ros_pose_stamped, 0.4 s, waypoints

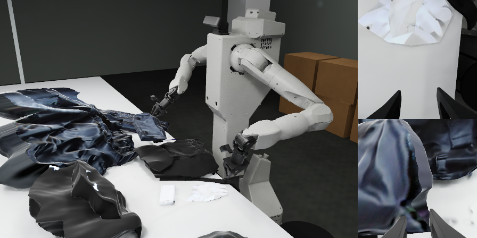R 433 -268 204, 78 6 -62, 3 -100 -6, 25. L 283 528 167, 6 -33 -94, -98 -18 0, 42. Camera 967 1698 927, -32 -88 -34, -94 34 0
right_pose: {position: {x: 0.4330, y: -0.2680, z: 0.2044}, orientation: {x: -0.901, y: -0.003, z: -0.432, w: 0.034}}
right_gripper: {position: 0.0248}
left_pose: {position: {x: 0.2825, y: 0.5277, z: 0.1671}, orientation: {x: 0.757, y: -0.631, z: 0.130, w: 0.108}}
left_gripper: {position: 0.0423}

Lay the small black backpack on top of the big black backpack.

right_pose: {position: {x: 0.4297, y: -0.1108, z: 0.1920}, orientation: {x: -0.901, y: -0.006, z: -0.432, w: 0.042}}
right_gripper: {position: 0.0000}
left_pose: {position: {x: 0.2827, y: 0.5278, z: 0.1672}, orientation: {x: 0.757, y: -0.631, z: 0.130, w: 0.107}}
left_gripper: {position: 0.0440}
